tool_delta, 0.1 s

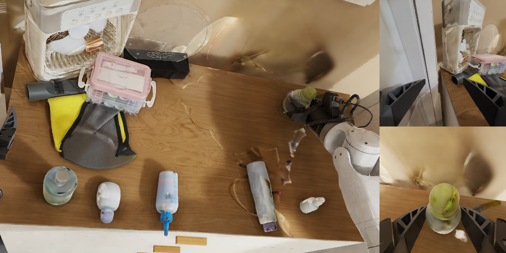R 606 826 487, -13 58 80, 99 0 17, 55. L -118 774 333, 22 29 93, 97 3 -24, 90. Camera 873, 32 87 39, 94 -34 0

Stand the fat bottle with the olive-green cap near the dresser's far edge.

R493499506500500500459
